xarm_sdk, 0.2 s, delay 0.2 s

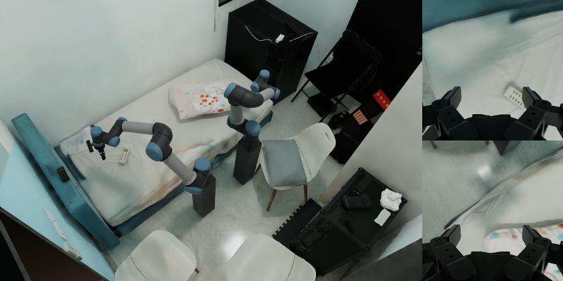R 233 -548 736, 5 4 -100, 52 85 6, 85. L 570 744 767, 6 13 -99, 97 -23 3, 85. Camera -857 917 2775, 42 -36 -83, -65 -76 1
right.set_servo_cartesian([232.8, -547.9, 736.3, 176.5, 1.0, 148.4])
right.set_gripper_position(848)
left.set_servo_cartesian([569.6, 744.4, 766.5, 178.1, -7.9, 77.2])
left.set_gripper_position(849)

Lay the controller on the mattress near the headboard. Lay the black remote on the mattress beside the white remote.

right.set_servo_cartesian([112.6, -605.3, 782.7, 177.7, 0.3, 151.2])
right.set_gripper_position(850)
left.set_servo_cartesian([551.6, 774.0, 818.2, 174.2, -9.7, 67.8])
left.set_gripper_position(850)
